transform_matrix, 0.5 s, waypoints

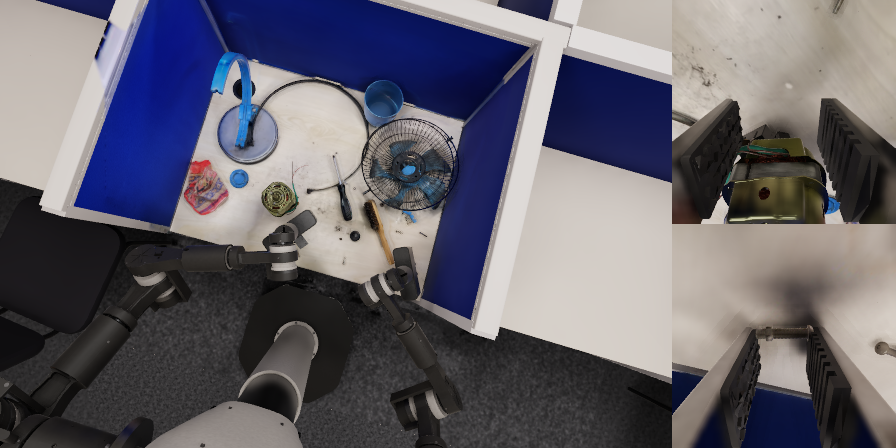R 475 -297 16, 15 -30 -94, 89 45 0, 23. L 490 78 103, 14 5 -99, -78 63 -8, 38. Camera 435 -57 1228, 9 2 -100, 28 -96 0
right matrix: -0.422 0.893 0.154 0.475 0.840 0.450 -0.304 -0.297 -0.341 0.001 -0.940 0.016; gripper: 0.023
left matrix: -0.615 -0.775 0.144 0.490 -0.779 0.626 0.046 0.078 -0.125 -0.084 -0.989 0.103; gripper: 0.038

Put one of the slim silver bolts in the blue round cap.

right matrix: -0.423 0.893 0.155 0.475 0.839 0.450 -0.304 -0.297 -0.341 0.001 -0.940 0.015; gripper: 0.000
left matrix: -0.753 -0.494 0.434 0.419 -0.426 0.869 0.251 0.060 -0.501 0.005 -0.865 0.047; gripper: 0.037
